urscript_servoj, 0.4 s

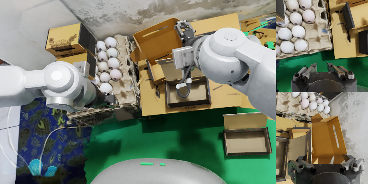R joints -3 35 -44 110 -1 -30 -33, 538 -79 371, 53 45 -72, 77 9 63, 96. L joints 149 44 -91 -115 -157 8 -62, 366 144 286, 9 0 -100, 8 -100 1, 26. Camera 161 -203 1006, 32 33 -89, 10 -94 -32
servoj([-0.0438, 0.6158, -0.7732, 1.9189, -0.0203, -0.5230, -0.5819]) # right
rq_move(0) # right
servoj([2.6029, 0.7716, -1.5911, -2.0133, -2.7463, 0.1407, -1.0863]) # left
rq_move(187) # left

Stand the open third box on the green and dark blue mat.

servoj([0.0340, 0.6207, -0.7497, 1.9355, 0.0265, -0.5782, -0.7008]) # right
rq_move(188) # left
